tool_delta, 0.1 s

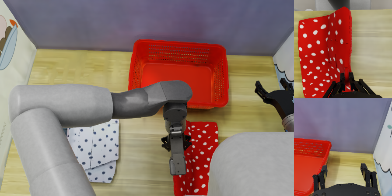R 379 762 434, -14 27 95, 99 2 14, 72. L 94 883 257, 10 97 -20, -99 10 -3, 10. Camera 980, 0 89 45, 100 0 0

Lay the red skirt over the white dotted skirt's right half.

L494533490498499504490
